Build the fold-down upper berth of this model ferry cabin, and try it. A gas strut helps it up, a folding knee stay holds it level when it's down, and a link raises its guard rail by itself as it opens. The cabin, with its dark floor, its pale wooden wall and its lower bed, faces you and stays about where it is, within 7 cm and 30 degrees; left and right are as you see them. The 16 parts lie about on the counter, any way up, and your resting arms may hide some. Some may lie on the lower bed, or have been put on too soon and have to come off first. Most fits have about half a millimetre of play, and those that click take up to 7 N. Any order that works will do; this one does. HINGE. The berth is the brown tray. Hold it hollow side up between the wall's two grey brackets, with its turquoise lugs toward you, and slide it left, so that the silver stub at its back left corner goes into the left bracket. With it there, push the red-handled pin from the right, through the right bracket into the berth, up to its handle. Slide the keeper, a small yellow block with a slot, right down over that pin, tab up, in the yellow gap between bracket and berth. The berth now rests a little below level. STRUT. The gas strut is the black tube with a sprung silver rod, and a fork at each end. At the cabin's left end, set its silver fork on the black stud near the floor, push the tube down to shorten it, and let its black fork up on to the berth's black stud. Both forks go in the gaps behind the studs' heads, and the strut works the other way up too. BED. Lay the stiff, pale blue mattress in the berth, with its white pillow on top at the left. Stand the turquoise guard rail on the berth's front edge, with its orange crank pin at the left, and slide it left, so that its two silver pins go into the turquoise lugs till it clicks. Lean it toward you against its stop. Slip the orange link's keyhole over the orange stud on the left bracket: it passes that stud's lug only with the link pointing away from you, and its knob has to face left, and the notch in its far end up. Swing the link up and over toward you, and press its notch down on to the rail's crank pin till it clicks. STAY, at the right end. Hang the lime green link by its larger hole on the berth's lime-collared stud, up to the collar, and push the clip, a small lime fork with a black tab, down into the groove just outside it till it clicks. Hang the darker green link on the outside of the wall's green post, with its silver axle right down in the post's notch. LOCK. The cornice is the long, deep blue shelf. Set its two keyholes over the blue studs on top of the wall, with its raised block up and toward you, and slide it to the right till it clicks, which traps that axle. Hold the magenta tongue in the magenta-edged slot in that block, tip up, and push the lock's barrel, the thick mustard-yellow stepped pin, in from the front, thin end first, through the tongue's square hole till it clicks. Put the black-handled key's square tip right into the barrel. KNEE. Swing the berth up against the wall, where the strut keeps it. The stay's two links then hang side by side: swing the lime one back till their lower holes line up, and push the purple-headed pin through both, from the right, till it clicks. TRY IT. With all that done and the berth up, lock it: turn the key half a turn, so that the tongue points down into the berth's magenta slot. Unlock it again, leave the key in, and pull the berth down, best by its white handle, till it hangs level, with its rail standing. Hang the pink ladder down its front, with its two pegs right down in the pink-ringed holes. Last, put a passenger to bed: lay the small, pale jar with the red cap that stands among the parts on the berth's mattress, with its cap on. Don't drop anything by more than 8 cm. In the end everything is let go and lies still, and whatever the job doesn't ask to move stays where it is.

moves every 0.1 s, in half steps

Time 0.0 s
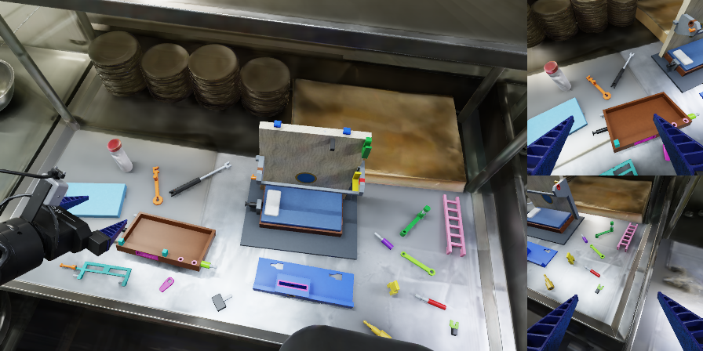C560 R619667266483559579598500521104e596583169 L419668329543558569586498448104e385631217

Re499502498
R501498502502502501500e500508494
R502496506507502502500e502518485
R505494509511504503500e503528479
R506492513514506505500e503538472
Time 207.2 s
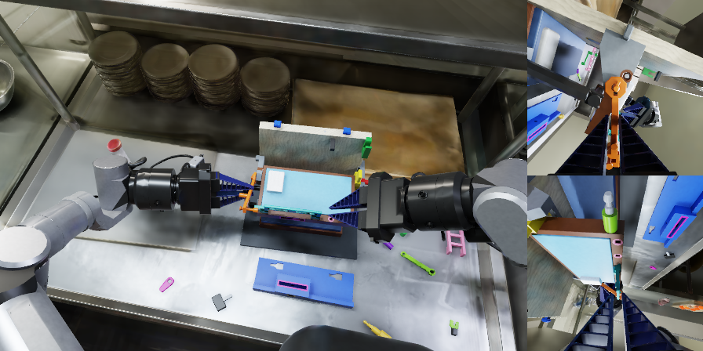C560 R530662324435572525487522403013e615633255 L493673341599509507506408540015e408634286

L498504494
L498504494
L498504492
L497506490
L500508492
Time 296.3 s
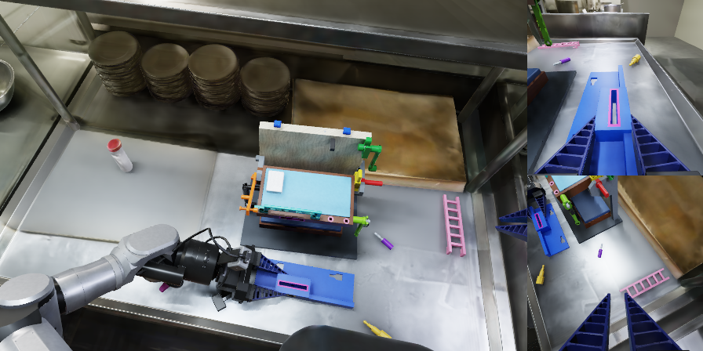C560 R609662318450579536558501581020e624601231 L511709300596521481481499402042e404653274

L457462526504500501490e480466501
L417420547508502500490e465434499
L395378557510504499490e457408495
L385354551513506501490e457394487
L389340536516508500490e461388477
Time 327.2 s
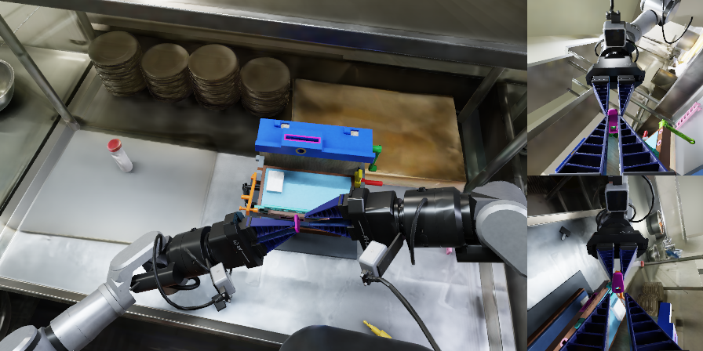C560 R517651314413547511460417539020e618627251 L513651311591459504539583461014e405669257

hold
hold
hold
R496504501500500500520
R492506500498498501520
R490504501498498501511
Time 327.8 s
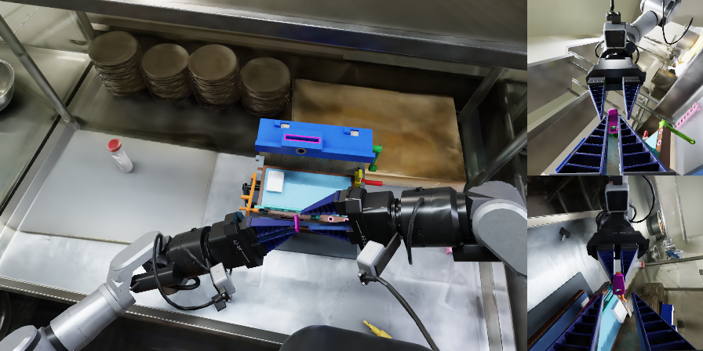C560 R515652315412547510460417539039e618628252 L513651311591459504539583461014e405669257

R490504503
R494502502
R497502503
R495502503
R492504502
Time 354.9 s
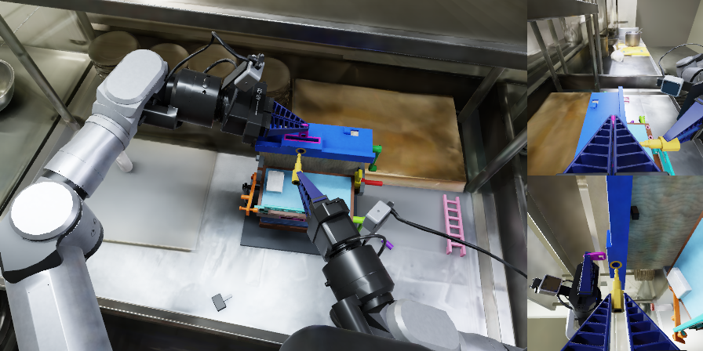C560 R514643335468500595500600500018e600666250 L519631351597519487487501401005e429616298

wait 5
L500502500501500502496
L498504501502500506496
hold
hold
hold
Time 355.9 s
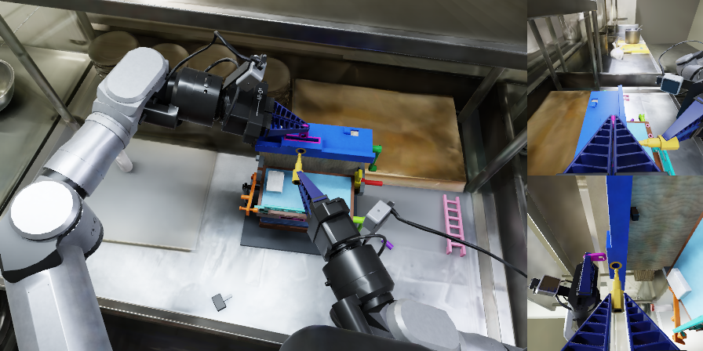C560 R514643335468500595500600500018e600666250 L519631351597521487487501401005e429616298

hold
L498504501
L500506500
L500508500
L500508500
L500508500
L502508499
L502508499
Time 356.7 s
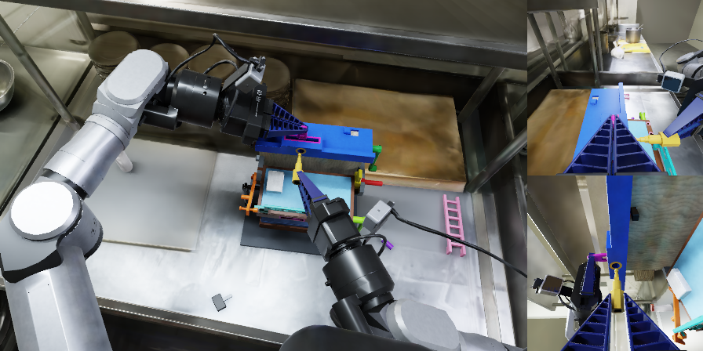C560 R514643335468500595500600500018e600666250 L518633351597521488487501401004e429616298

L502508499
L501508498
L501506498
hold
hold
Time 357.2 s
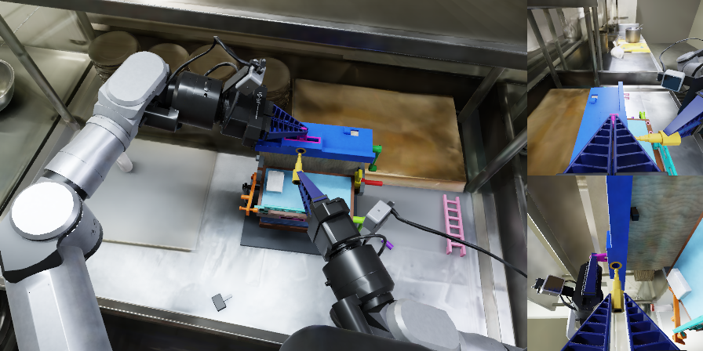C560 R514643335468500595500600500018e600666250 L519634351597521487487501401005e429617298

hold
L502504499
L500506500
L500508500
L502508499
L502508499
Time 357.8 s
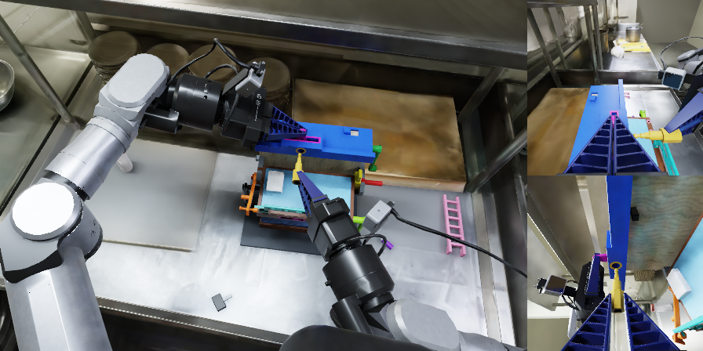C560 R514643335468500595500600500018e600666250 L518635351597521488487501401005e429617298

L502508499
L502508499
L504508499
L504508499
L504508499
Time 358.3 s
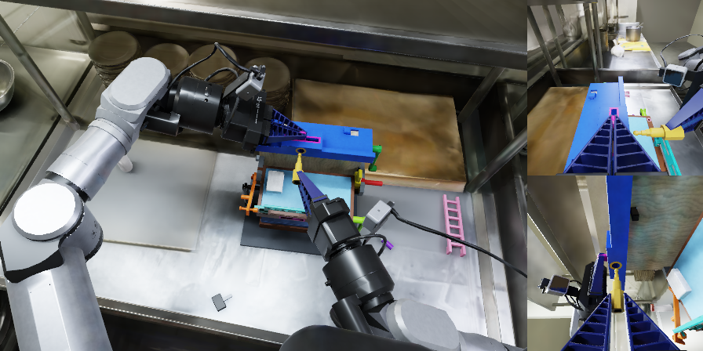C560 R514643335468500595500600500018e600666250 L518637351597521488487501401005e429618298

L502504499
hold
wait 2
L503500497
L503500497
hold
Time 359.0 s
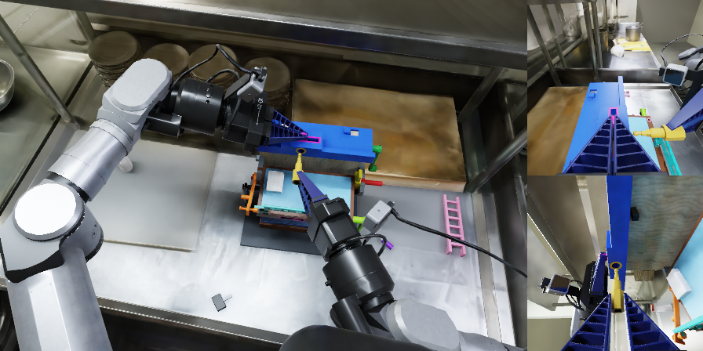C560 R514643335468500595500600500018e600666250 L519638351597521488487501401005e429618298

hold
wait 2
R501500504
R502500508
R500498506
R499498504
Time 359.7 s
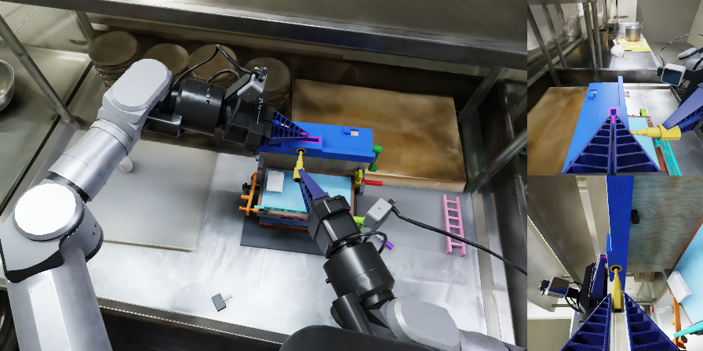C560 R515643336468500595501600500018e600666251 L519638351597521488487501401005e429618298

R499498504
R500500506
R500500506
R499500504
R499498504
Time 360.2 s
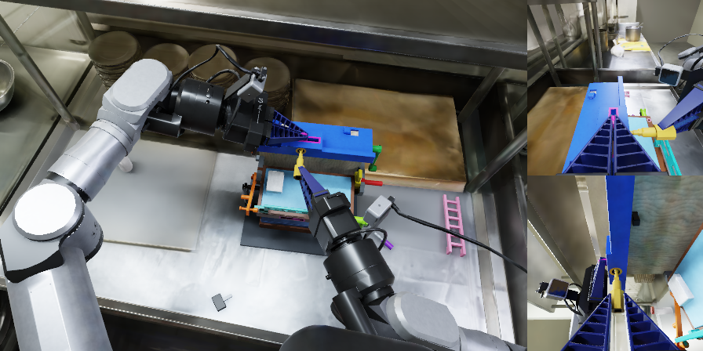C560 R515643338468500595501600500018e600665251 L519638351597521488487501401005e429618298

R499498504
R499498504
R499500504
R499500504
R499500504
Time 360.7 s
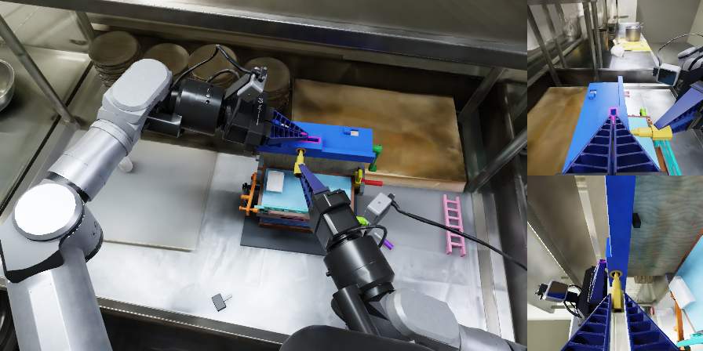C560 R515643339468500595501600500018e600665251 L519638351597521488487501401005e429618298

hold
R499498502
R499498502
R499498504
R499500504
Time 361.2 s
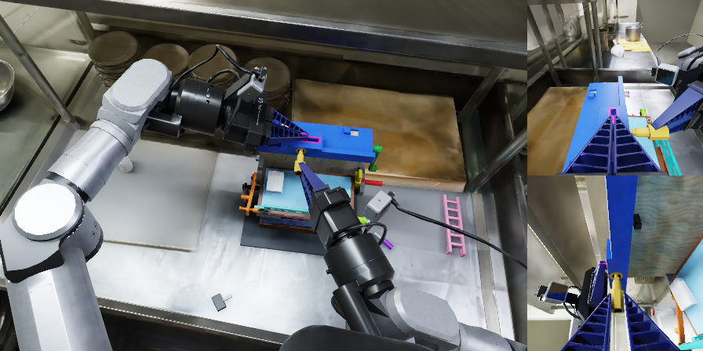C560 R515643340468500595501600500018e600665252 L519638351597521488487501401005e429618298

hold
hold
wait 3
R500498500
hold
hold
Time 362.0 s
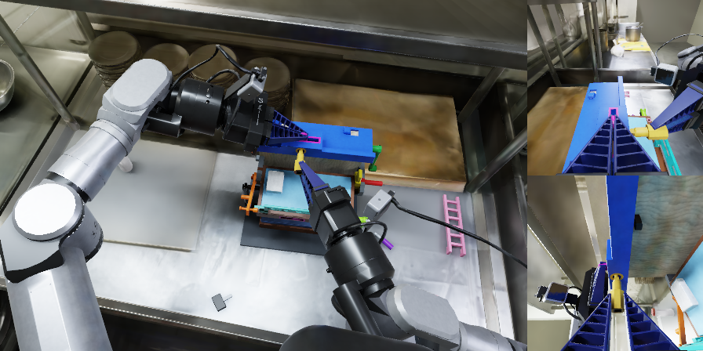C560 R515643340468500595501600500018e600665252 L519637351597521488487501401004e429618298

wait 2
R499500502
R499500504
R501500504
R501500504
R502500506
R502500506
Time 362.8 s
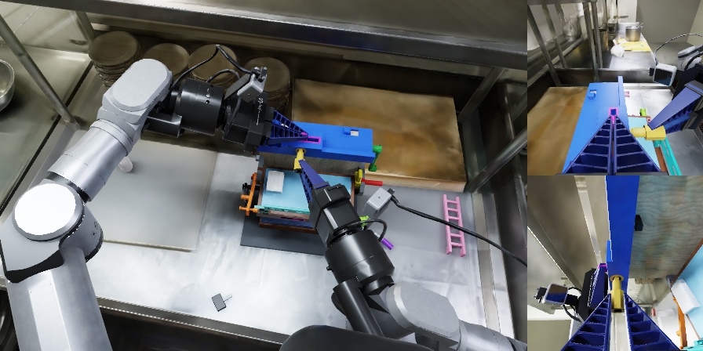C560 R515643341468500595501600500018e600664252 L519637351597521488487501401004e429618298

R501500504
R501500504
R502500506
R500500506
R500500506
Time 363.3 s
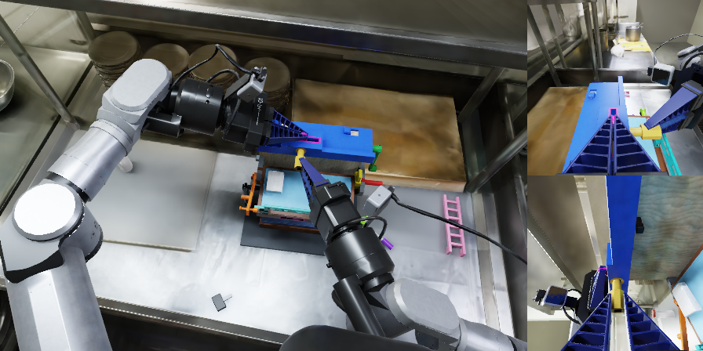C560 R515643342468500595501600500018e600664253 L519637351597521488487501401004e429618298

R500500506
R502500506
hold
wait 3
R501500502
R499500504
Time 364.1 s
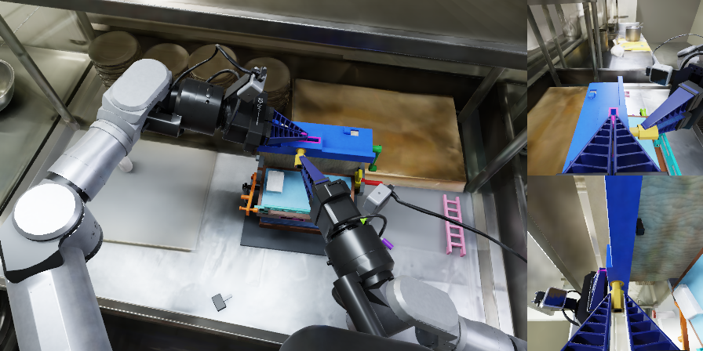C560 R515643343468500595501600500018e600664253 L519637351597521488487501401004e429618298

R499500504
R499500504
R499500504
R502500506
R501500504
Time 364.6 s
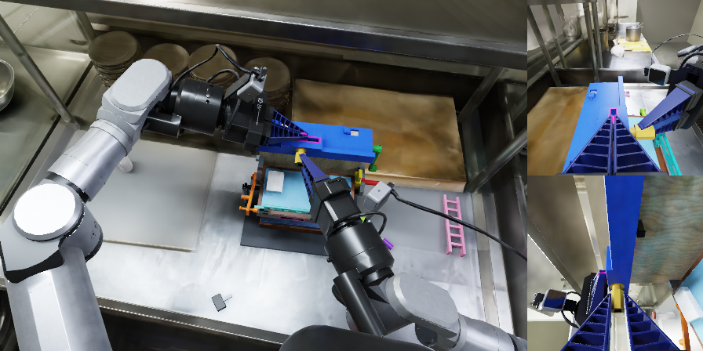C560 R515643344468500595501600500018e600663253 L519637351597521488487501401004e429618298

hold
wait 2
R501500504
R499500504
R499500504
R502500506
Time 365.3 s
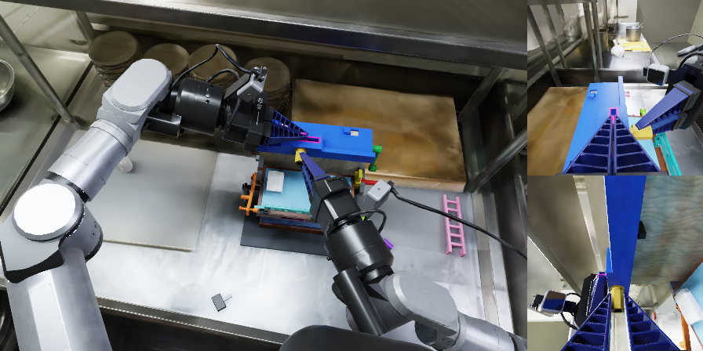C560 R516643345468500595501600500018e600663254 L519637351597521488487501401004e429618298

R502500506
R499500504
hold
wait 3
R500500500
R502502501
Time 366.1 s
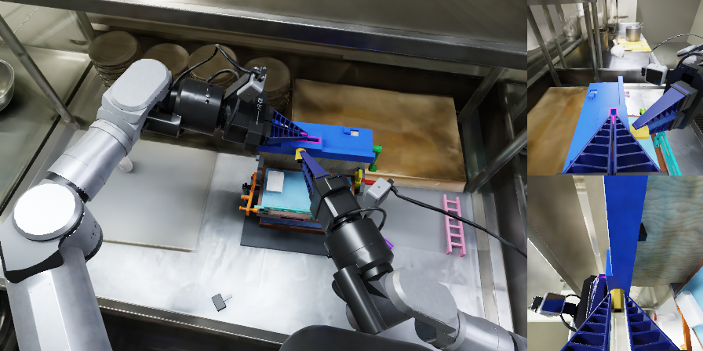C560 R516643346468500595501600500018e600663254 L519637351597521488487501401004e429618298

R503502503
R503500503
R505500505500502500490
R505502505
R505502505
R505502503
R505502503
R505502503
R505502503
R505502505
R505502505
R505502503
R505502503
R505502503
R505502503
R505502503
R503502503
R502500501500502500514 L500500500500500500514
R502500499500500500510 L500500500500500500510
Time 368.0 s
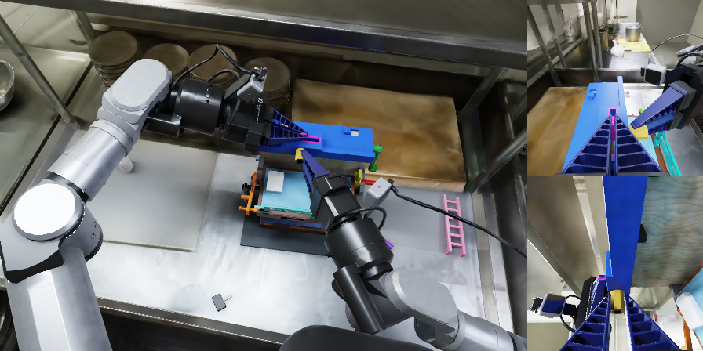C560 R516643346468499595500600501023e600663254 L519637351597521487487501401010e429618298

R499500498500500500507 L501500502500500500506
hold
L499500504
hold
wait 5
L488496501
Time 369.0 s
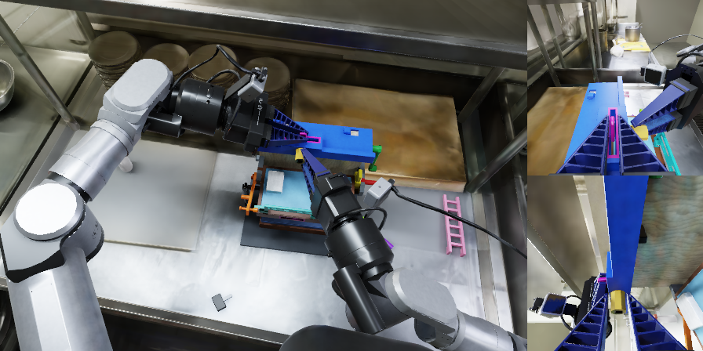C560 R516643346469499595500600501026e600663254 L519638351597521487487501401014e429618298

L476494502
L482496503
L484494502
L484494500
L483494505
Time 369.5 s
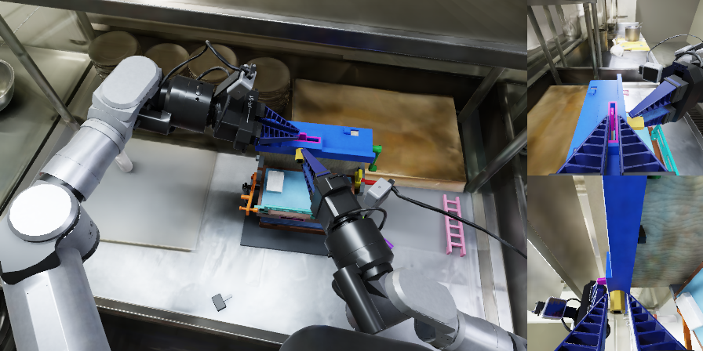C560 R516643346469499595500600501026e600663254 L514636351597522487487501401014e428618298

L490496503
L492496500
L491496498
L488496501
L488496501
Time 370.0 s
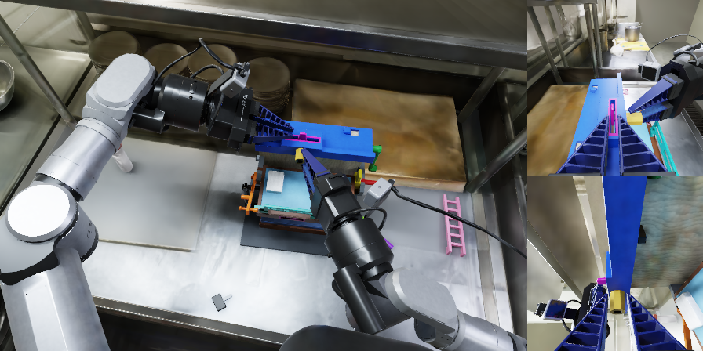C560 R516643346469499595500600501026e600663254 L512636352597522487487501401014e427617298

L490496501
L492496500
L496498501500500500486
L498498501500500500486
hold
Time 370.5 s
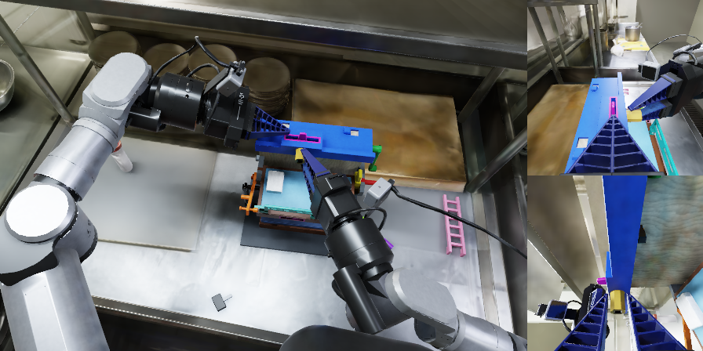C560 R516643346469499595500600501026e601663253 L511635352597522487487501401000e427617298

hold
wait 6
R516500498e513498488
R555500487501500502500e543494460
R594500473e571486425
R600500457e579476408
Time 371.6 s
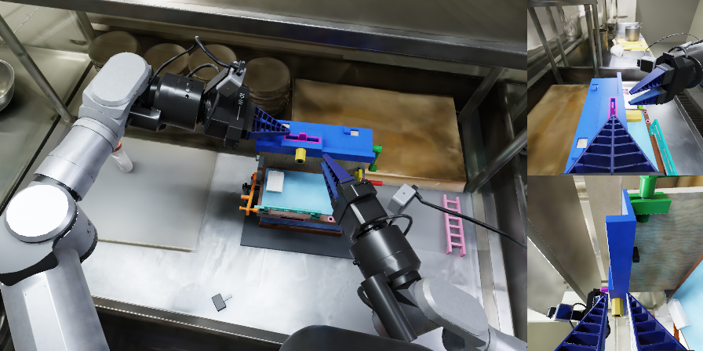C560 R529643342468499595500600501026e609661244 L511635352597522487487501401000e427617298

R578498450e567470416
R545498461499500498500e541476444
R518498483e516490475
R505498497
hold
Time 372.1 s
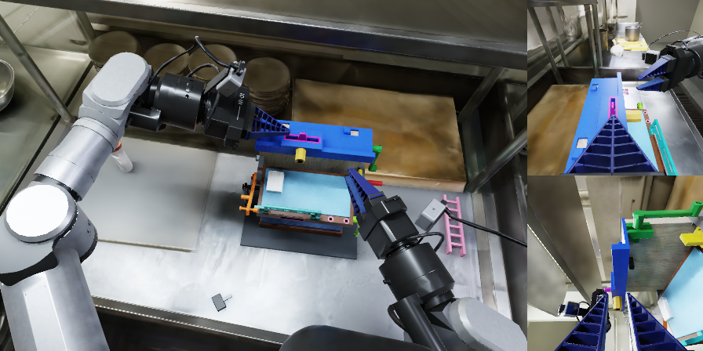C560 R537643336468500595500600501026e617657233 L511635352597522487487501401000e426618297

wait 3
L494500500499500498500e493504498
L473502499500498492500e475512490
L444504500500494485500e451522480
L422504496501490481500e434528468
L406498490505488480500e422530457
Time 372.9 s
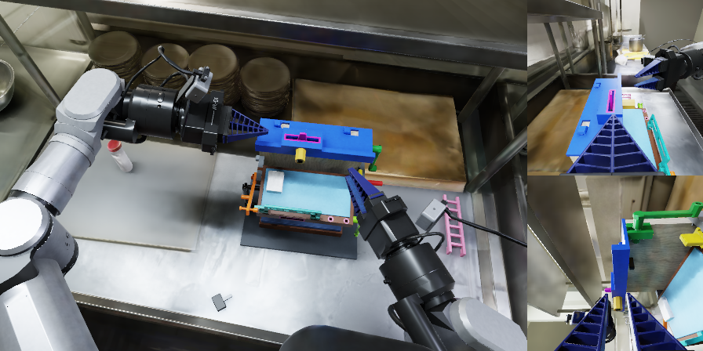C560 R537643336468500595500600501026e617657233 L498635351599510492492504400000e417621292

L395496487507486481500e420524447
L395490480512486482500e424516442
L402488474513488488500e432506438
L415484469513490494500e443496441
L434484470514492496500e455488448
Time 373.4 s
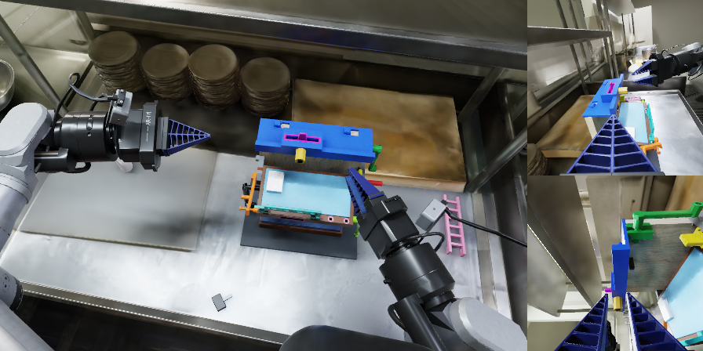C560 R537643336468500595500600501026e617657233 L473630346600499504504516401000e400624278

L456488475510494499500e468488459
L477496483504498501500e483492476
L492500492e494496491
L497502497
L499504498
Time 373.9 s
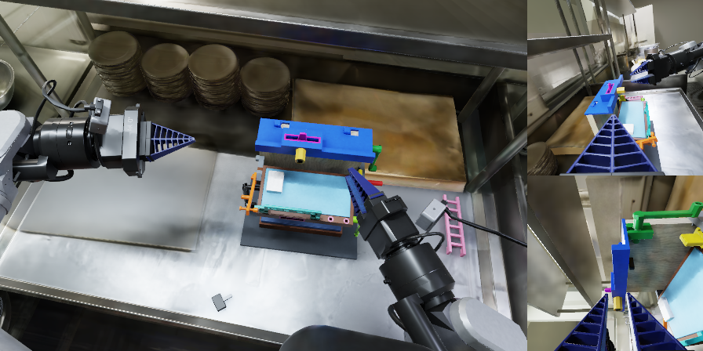C560 R537643336468500595500600501026e617657233 L469629343600499506506520402000e396622273

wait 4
L502508499e499504498
L510526499498498499500e497512497
L521552494495498497500e496526493
L530578488491498496500e494540491
L534592481490496494500e491550484
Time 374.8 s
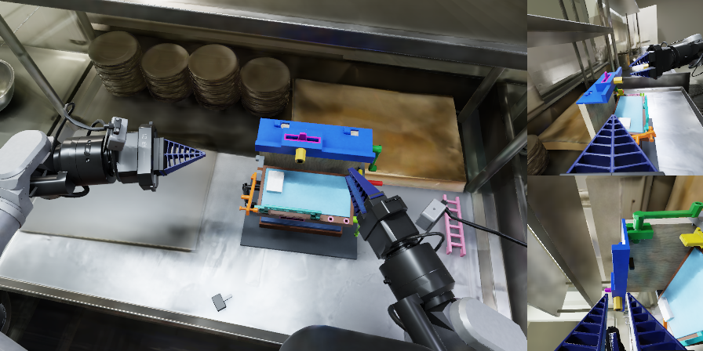C560 R537643336468500595500600501026e617657233 L473641342600497508509516402000e395628271

L536602472488494493500e489558474
L533606462488492493500e488562464
L530604457488488493500e486560454
L526596452488484495500e485558444
L521586447490484494500e485554436
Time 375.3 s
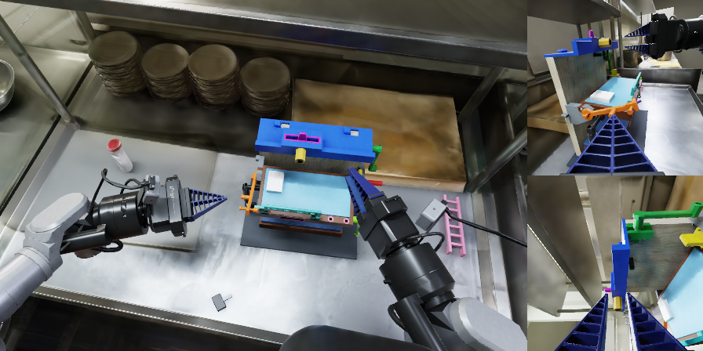C560 R537643336468500595500600501026e617657233 L480666334598494519519507402000e392641262

L513572449491482496500e488548433
L507562455491482498500e490538432
L502546460495482497500e493528436
L498536468496484499500e495520443
L498524476496488499500e496512455
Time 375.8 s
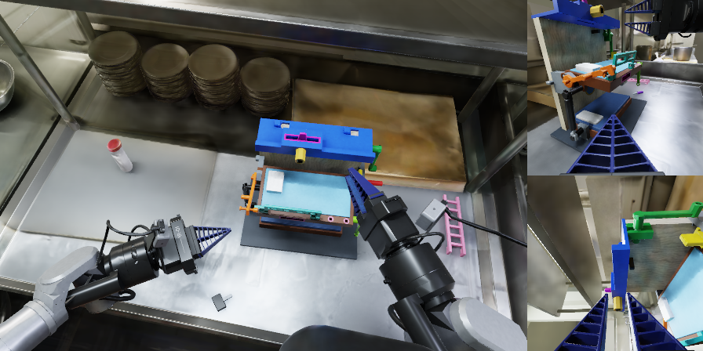C560 R537643336468500595500600501026e617657233 L481682322593495535535501406000e389650246

L498512486498494501500e499506473
L500504494e499504488
hold
hold
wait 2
L512500507e505508505
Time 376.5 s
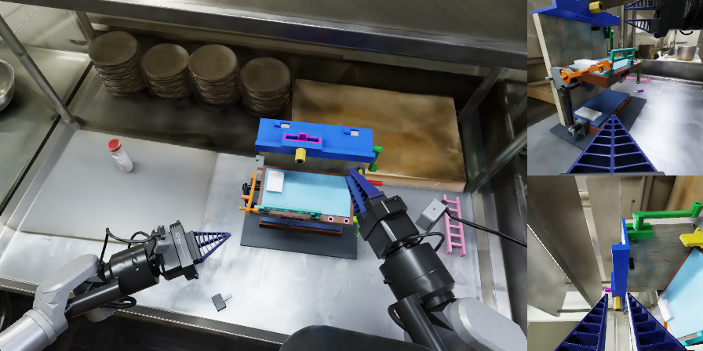C560 R537643336468500595500600501026e617657233 L481683321593495537537500407000e390652244

L544504525500498500500e516526523
L586504541e531542548
L611496545e542548563
L611490535e544540563
L580488520e531524546
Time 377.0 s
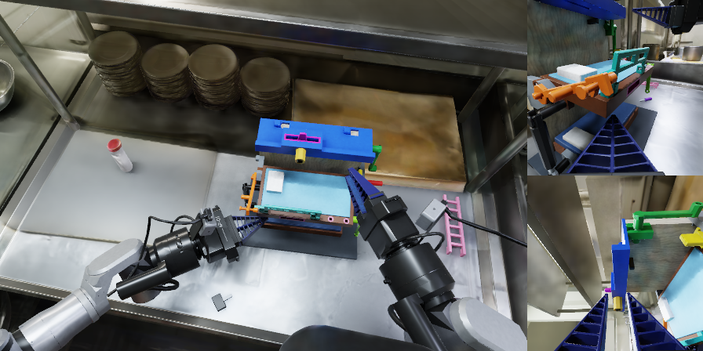C560 R537643336468500595500600501026e617657233 L502683331592495538538500408000e397661254

L535494505e514508521
L508500500
hold
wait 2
L499480498
L498460494
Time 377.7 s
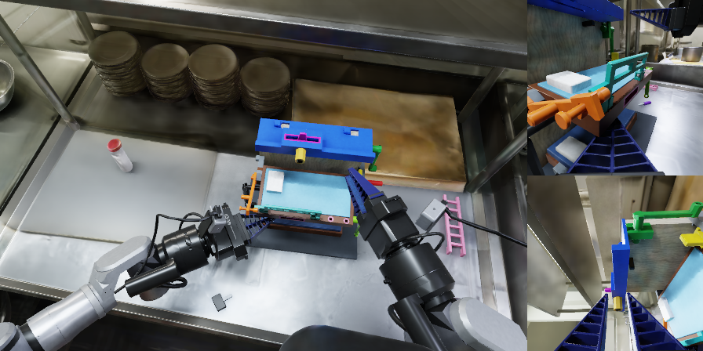C560 R537643336468500595500600501026e617657233 L505680331592495538538500407000e398660257

L498454494
L498460494
L499462498
L501460502
L502460506
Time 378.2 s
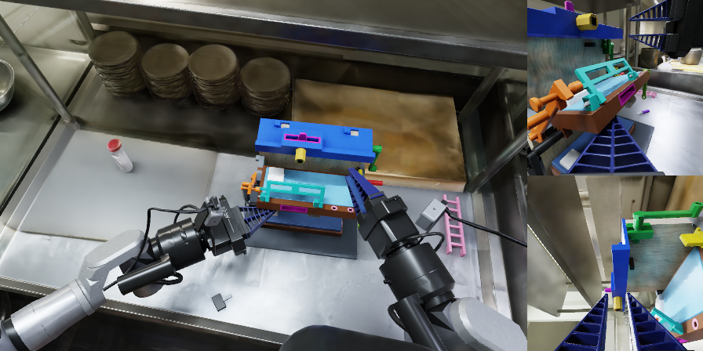C560 R537643336468500595500600501026e617657233 L505670330592495538538500408000e395655257

L502460508
L501462510
L502462514
L503462518
L503464520
